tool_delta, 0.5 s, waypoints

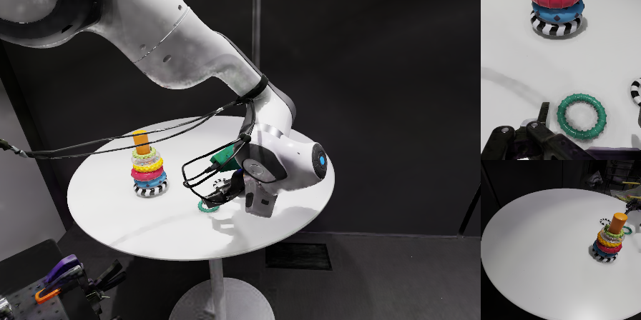R -77 462 629, -66 57 50, 60 -1 80, 88. Camera 518, -1 50 87, 100 1 0

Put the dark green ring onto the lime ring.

R476495546504500500500
